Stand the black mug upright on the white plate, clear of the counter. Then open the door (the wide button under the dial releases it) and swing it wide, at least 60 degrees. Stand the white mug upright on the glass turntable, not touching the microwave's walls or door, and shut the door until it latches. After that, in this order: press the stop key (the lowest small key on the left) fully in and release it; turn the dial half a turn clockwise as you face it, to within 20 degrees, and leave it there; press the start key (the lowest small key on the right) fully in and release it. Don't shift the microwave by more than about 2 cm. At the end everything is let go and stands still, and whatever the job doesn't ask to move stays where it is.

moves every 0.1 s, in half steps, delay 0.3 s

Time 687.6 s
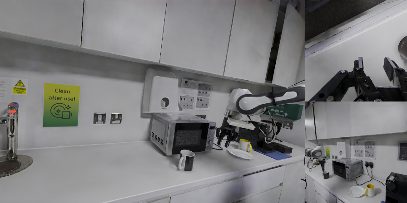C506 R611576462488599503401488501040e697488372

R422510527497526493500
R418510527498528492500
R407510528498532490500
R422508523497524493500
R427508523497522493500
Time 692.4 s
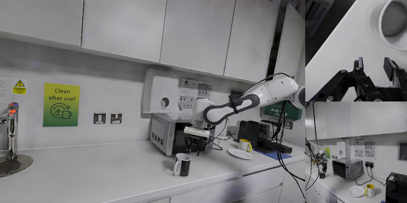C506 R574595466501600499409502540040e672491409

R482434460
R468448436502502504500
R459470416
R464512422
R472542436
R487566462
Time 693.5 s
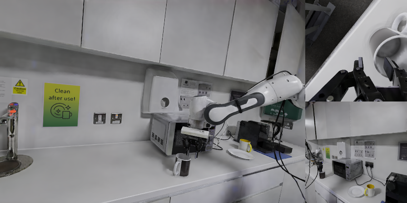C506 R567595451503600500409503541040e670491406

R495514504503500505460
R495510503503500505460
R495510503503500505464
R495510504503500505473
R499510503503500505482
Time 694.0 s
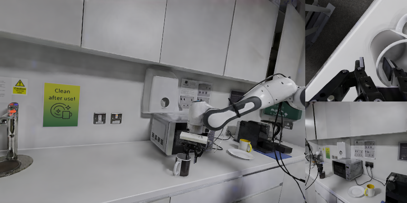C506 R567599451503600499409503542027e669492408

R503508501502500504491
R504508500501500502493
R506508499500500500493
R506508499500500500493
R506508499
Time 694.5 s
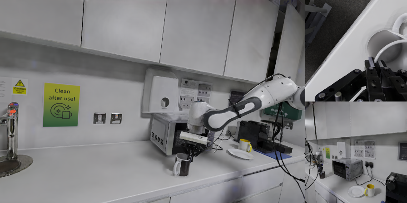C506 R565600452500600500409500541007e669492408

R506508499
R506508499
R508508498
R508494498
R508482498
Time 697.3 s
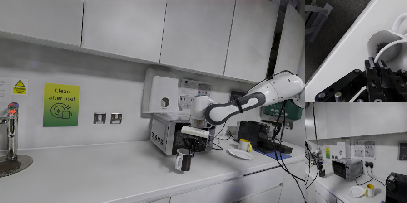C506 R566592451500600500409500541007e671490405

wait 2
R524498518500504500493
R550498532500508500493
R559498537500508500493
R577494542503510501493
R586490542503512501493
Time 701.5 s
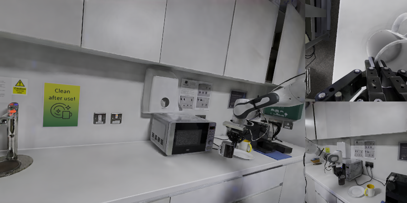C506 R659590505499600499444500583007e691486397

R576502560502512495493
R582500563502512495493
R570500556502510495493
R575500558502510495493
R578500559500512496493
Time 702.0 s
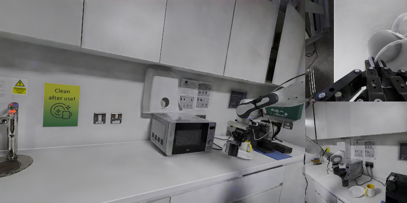C506 R672590514498600500451499587007e692486401

R586500562500514496493
R574500554500510496493
R574502554500510496493
R570502551498510496493
R568502548498510496493
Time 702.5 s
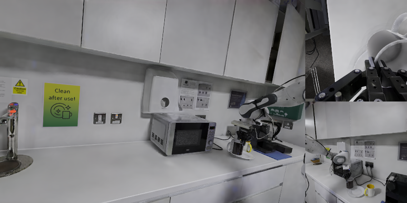C506 R686590522498600501459499591007e693487407

R559502541498508496493
R546512534498506496493
R534518526497504497493
R525522521
R520522519
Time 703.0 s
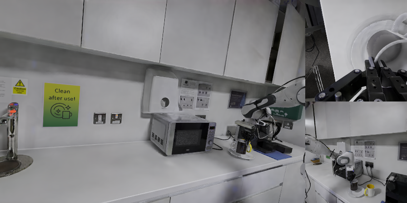C506 R696591529499600501465498594007e694489413

R517520517
R514518516
R511518515
R509518515
R509518514
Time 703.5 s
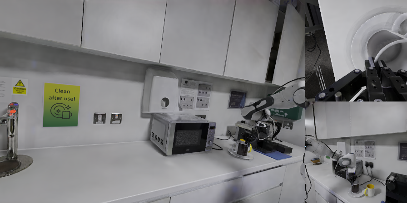C506 R699595530499600499466501594007e694490417

R510512513
R510508511
R509506509
R509506509
R509506509
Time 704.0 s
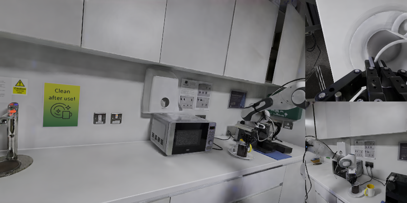C506 R699597530500600499466501594007e694490418

R508506507
R505506506
R502506504
R501504502
R500504500
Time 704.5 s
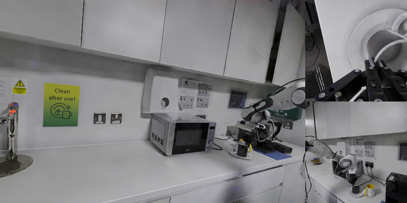C506 R700598531500600500466500594007e694490419

R500504500
R500504500
R500504500
R499504498
R499504498
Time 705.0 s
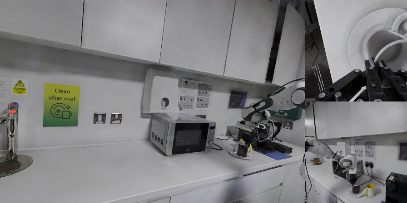C506 R700598532500600500466500594007e694491419

R499504498
R499504498
R501504497499502498527
R501504497499502498527
R501504497499502498526
R501498497500502500517
R500492500502502499508
R500488500
R499488498
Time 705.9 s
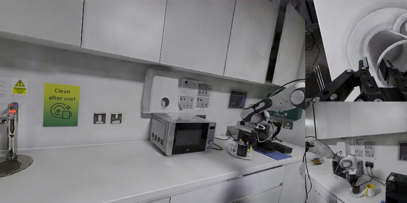C506 R700600532500600499466501594034e694491420

R499488498
R498490496
R498492496
R497496495
R499500494
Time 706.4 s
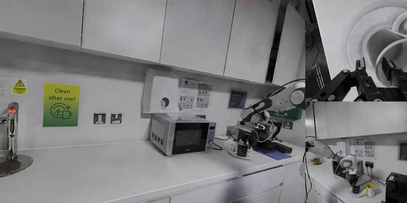C506 R700599532500600500466500594034e694491420

R499480494
R499460494
R495426494
R492402493497502503500
R466414494495514513500
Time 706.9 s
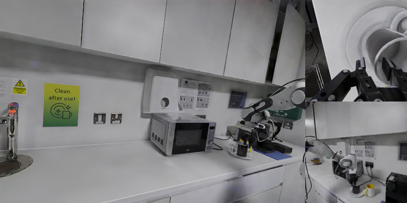C506 R700597533501600501467499594034e694490418

R440436495491526524500
R420468498489534534500
R408490501489536538500
R405500504490538540500
R405502504490540540500
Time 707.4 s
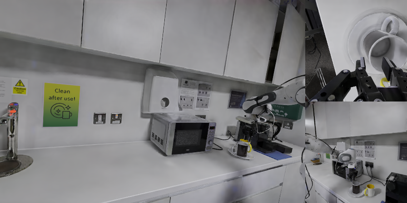C506 R695582532493600501477497597034e694489414

R405508504488540541500
R405514504488540541500
R407524503488540541466
R408530505490540540466
R409542509494542540469
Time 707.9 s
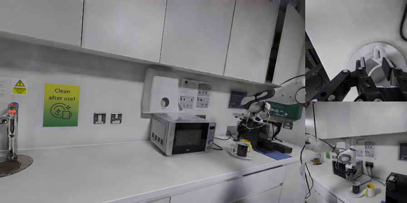C506 R678581532470595502502499600034e694489414

R410550511493542538479
R412558510493542538488
R416562508493542536500
R440550508497532526500
R444550508496532524500
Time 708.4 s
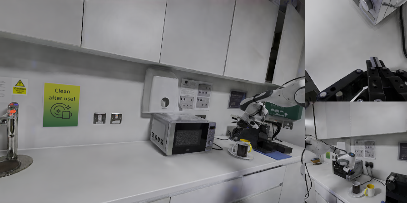C506 R661587532448585507526508596000e693489415

R447546509496532524500
R450544510498530523500
R456544509498526521500
R463540511499522518500
R470534512500518515500
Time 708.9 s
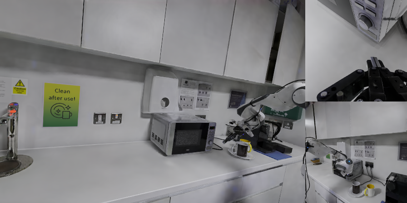C506 R649595532436576515542518589000e691490417

R476530511501514513500
R484526512502512510500
R487524510503510507500
R487524510503510505500
R487524510503510505500
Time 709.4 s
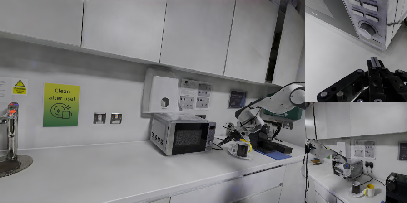C506 R643599532431570520549525584000e690491419

R487524510503510505500
R489524510504508505500
R495520509503506503500
R500518509
R502514510
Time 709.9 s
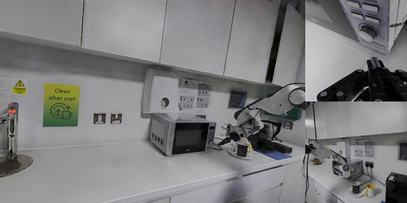C506 R640601532429567523552527581000e689491420

R502514510
R502514510
R502514510
R502512508
R501510506
R500504504
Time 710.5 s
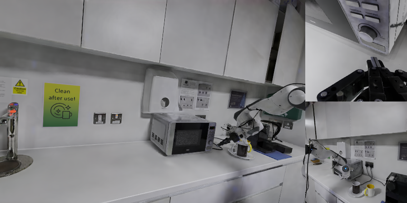C506 R640602533429566524553527580000e689492421

hold
R501496502
R501496502
R501496502
R501496502
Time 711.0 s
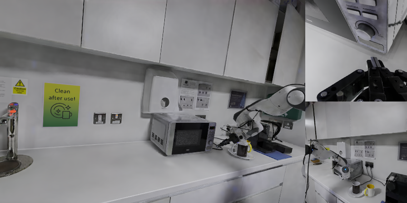C506 R640604533430566525554526580000e688492422

R501496502
R501496502
R501496502
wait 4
R486516504
R475532507
R476534509
R472542515
R472540520
R473538522
R474530525
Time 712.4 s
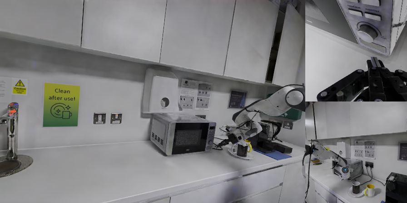C506 R637606533429566525553527580000e687493424

R478524528
R483518525
R486514526
R488512526
R490510522
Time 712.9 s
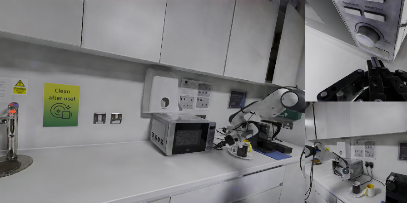C506 R633610536429566525553526581000e686495428

R491510519
R491510518
R490510520
R490510522
R490510522
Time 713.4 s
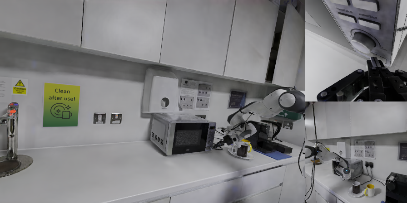C506 R632610538429566525553526581000e685496430

R490510520
R490510520
R491510519
R492508517
R494506511
R497504508
R500500504
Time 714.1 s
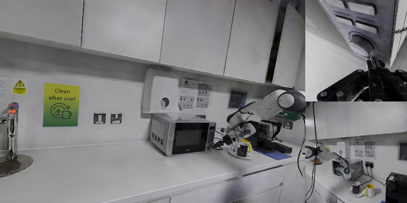C506 R631611540429566525553526581000e685497431

R502498504
R502498504
R502498504
R502498504
R502498504
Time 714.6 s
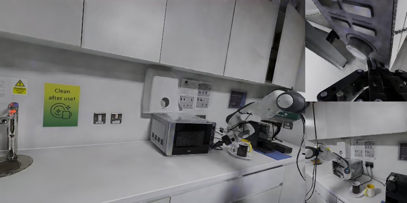C506 R630612540429566525553526580000e684498432

R502498504
R502498504
R502498504
R502498504
R507498492
R511498482
R518498472
R522498461
R544474451
R567444445
R561396437507486497500
R545354431510472493500
R526376428505474497500
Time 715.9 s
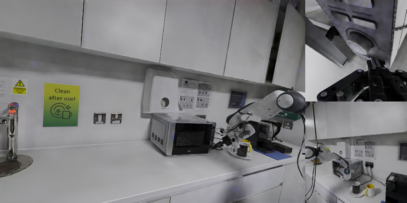C506 R633612538430567525554526580000e685496429

R508378421505466496500
R497384418503458492500
R493380428504450489500
R492372444506446489500
R496374462508446488500
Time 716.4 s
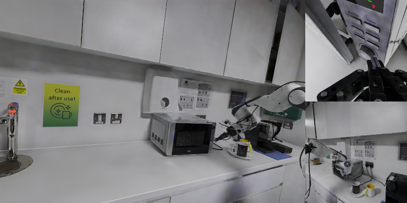C506 R636590535430569519541516590000e688491419

R499382474507444486500
R502388481506444484500
R503392488506444484500
R481406493506442484500
R461418496506442484500
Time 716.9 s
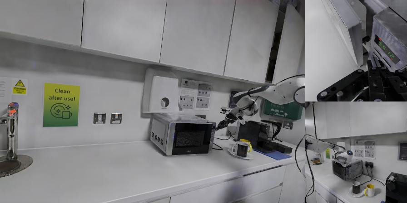C506 R631566533434575503511505599000e689490416

R444454493503450488500
R440484490500462491500
R449506486498470492500
R465512481497476493500
R478506477497480495500
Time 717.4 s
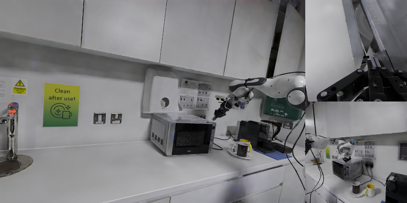C506 R622550535441580492485499599000e687493423

R491500476496484495500
R496498473496486495500
R500500471496486495500
R499502470496488495500
R499504470496488495500
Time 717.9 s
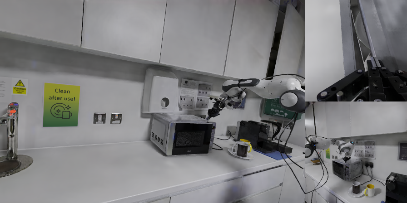C506 R613552537443581489478498597000e683496428

R497504470496488495500
R500502471496490495500
R507502472496490495500
R512500473496492495500
R516500473494492496500
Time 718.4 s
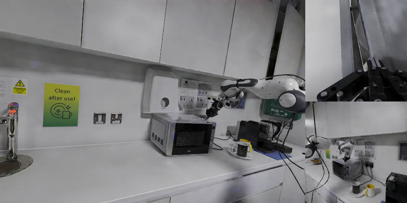C506 R610552536443582488475498597000e682496429

R516500473494492496500
R518500472494492496500
R516498477497494497500
R515498484
R512496488
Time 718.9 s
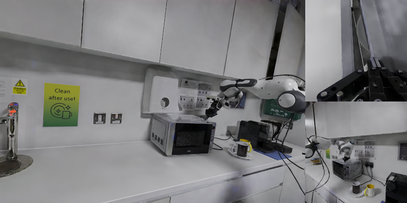C506 R610553535444582486474499596000e682497430

R508496490
R506496493
R504498494
R502500495
R500504496
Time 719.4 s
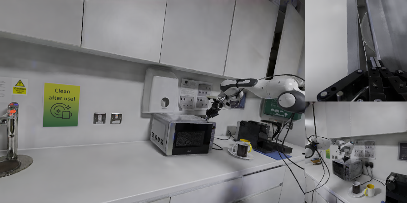C506 R611552533445582484472500596000e682496429

R500506496
R500504496
hold
hold
hold
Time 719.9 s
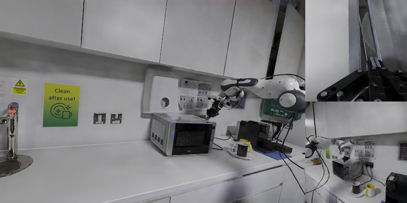C506 R612552533445582483471500596000e683496429

R497500503
R498500505
R498502505
R498520505
R498538505
R497548503
R496550502
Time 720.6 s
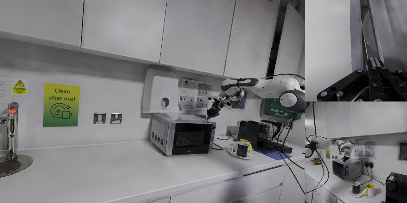C506 R612553532445582483471500596000e683496428

R501536484
R505524469
R511508448
R515498432
R518492415
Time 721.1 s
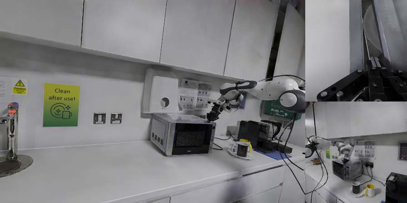C506 R613561531446583483471501596000e683495426

R516492402
R515494405
R509496401
R506496398
R502498395
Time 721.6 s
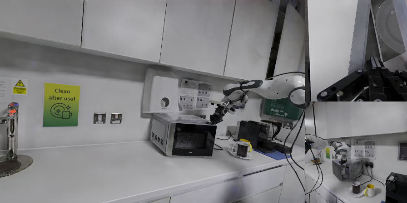C506 R616561518447583483471501596000e686490415

R500496423
R495496423
R490496421
R485498410
R486496432
